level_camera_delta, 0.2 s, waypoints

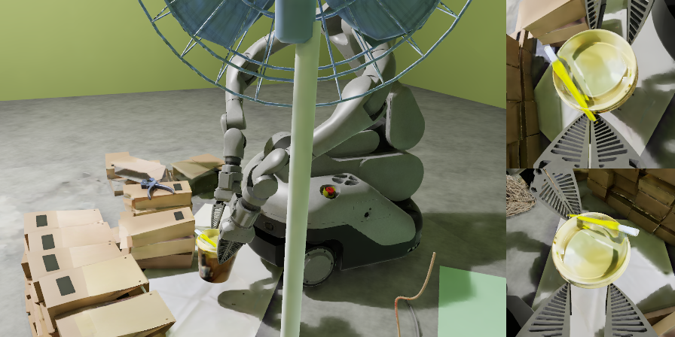R -99 746 1388, -10 86 -50, -98 -1 19, 61. L -99 748 1231, -38 89 24, 91 31 27, 0. Camera 936, 0 34 94, 100 0 0

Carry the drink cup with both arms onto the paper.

R509506484499501500501 L506506488498500502500
